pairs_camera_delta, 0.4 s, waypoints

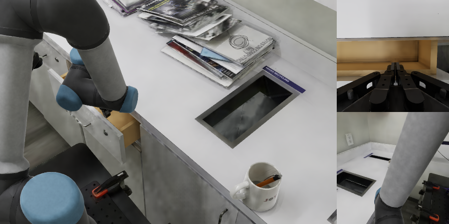R -215 1 1438, 12 59 80, 68 54 -50, 1. Camera 1020, 0 -67 -74

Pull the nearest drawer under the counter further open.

position x=-12 y=+7 z=-7 rotation rx=-1.9 ry=-1.6 rz=+1.5 grip=-1
